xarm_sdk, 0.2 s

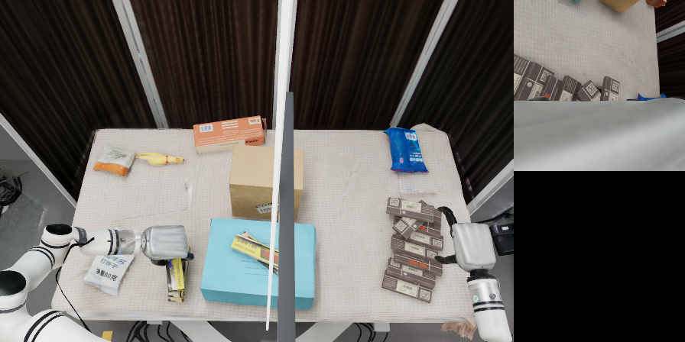R 365 -401 202, 48 51 -71, 83 1 56, 106, tips -24 62 142, -31 155 142, -31 76 88, -43 78 70, -59 76 60. L 313 254 102, -20 0 -98, 22 -98 -4, 40, tips -1 88 123, 17 120 148, 19 75 87, 34 77 76, 49 78 63. Camera -33 17 1200, 49 2 -87, 3 -100 -1
right.set_servo_cartesian([365.3, -401.5, 201.5, 141.7, -24.5, 108.7])
right.set_gripper_position(850)
right.move_thumb(-24.3, 62.2, 142.1)
right.move_index(-31.1, 155.1, 141.9)
right.move_middle(-30.7, 75.9, 88.4)
right.move_ring(-42.9, 78.0, 69.9)
right.move_little(-58.9, 75.9, 60.5)
left.set_servo_cartesian([313.2, 254.0, 101.5, -177.6, 11.5, 13.1])
left.set_gripper_position(324)
left.move_thumb(-1.1, 88.2, 123.0)
left.move_index(17.1, 119.7, 148.5)
left.move_middle(19.3, 75.4, 86.8)
left.move_ring(33.9, 76.7, 75.5)
left.move_little(49.0, 78.5, 62.9)

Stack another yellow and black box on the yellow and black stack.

left.set_servo_cartesian([310.2, 252.0, 74.4, -177.6, 12.0, 5.6])
left.set_gripper_position(133)
left.move_thumb(-1.1, 88.2, 123.1)
left.move_index(17.1, 119.6, 148.4)
